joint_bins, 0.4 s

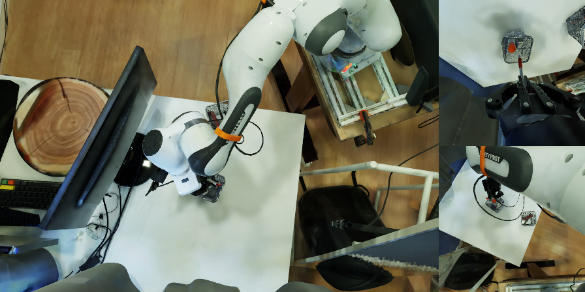R joints 1 39 22 -87 13 112 -120, 582 304 218, -34 34 -88, -72 -70 0, 11. Camera 602 420 1529, -6 -17 -98, -94 33 0

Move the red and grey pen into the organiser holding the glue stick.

131 137 128 143 127 121 129 1
